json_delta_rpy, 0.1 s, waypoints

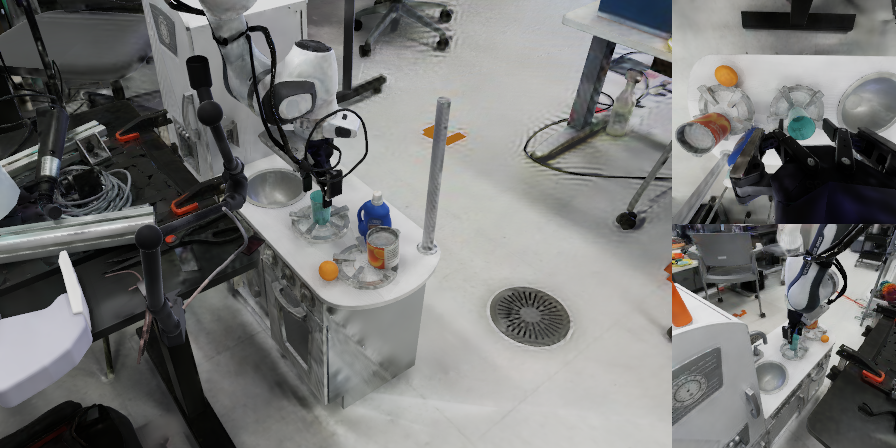R 604 1 81, -1 0 -100, -8 100 0, 70. Camera 85 -890 865, 41 65 -64, 84 -54 0

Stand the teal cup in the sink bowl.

{"arm": {"position": {"x": 6.1, "y": -1.5, "z": -14.0}, "rotation": {"roll": -0.3, "pitch": -0.2, "yaw": 0.1}, "grip": 0.81}}
